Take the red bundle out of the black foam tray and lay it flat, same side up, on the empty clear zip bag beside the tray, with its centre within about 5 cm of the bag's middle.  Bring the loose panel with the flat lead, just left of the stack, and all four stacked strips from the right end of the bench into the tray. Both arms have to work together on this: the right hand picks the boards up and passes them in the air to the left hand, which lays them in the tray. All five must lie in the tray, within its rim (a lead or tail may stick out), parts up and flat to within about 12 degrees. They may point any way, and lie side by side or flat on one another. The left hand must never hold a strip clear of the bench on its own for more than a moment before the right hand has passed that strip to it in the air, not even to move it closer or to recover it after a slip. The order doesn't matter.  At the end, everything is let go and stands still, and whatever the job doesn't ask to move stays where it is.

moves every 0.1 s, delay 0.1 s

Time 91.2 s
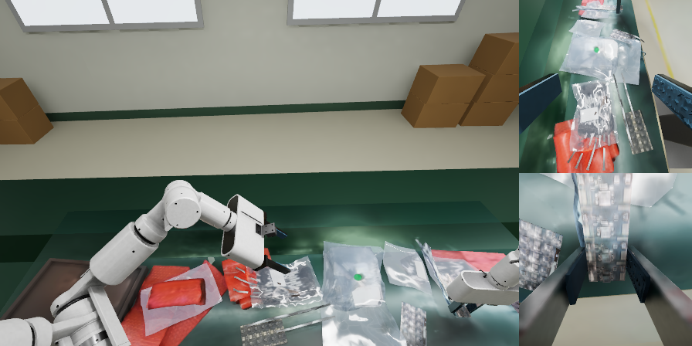C541 R647704321501600500600499492036e660607257 L514649338571570500500500400095e413620293 E500541

R500488500
R500488500
R501488500
R501487500
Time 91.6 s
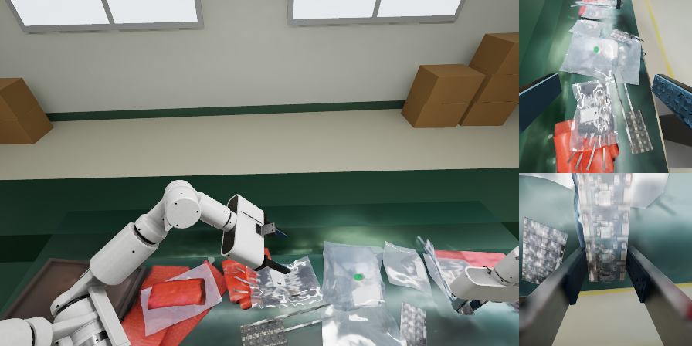C541 R647699321500600500600499492036e662605257 L514649338571570500500500400095e413620293 E500541

R500492500
hold
hold
hold
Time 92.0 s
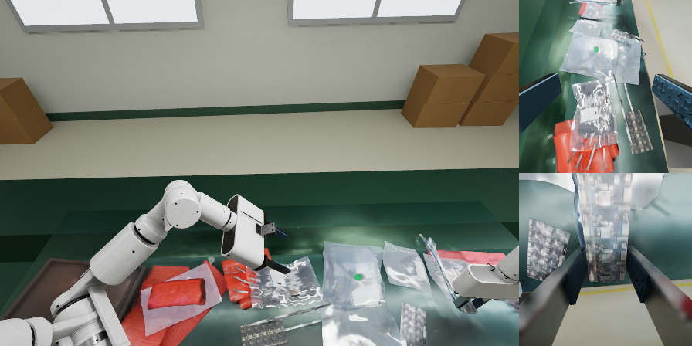C541 R647696321501600500600499492036e663604257 L514649338571570500500500400095e413620293 E500541

R493501502500499502490e498502502
R471503507499495505490e491507510
R444503513499489508490e482513521
R415500520499482512490e471517532
R394492526499476514490e461516544
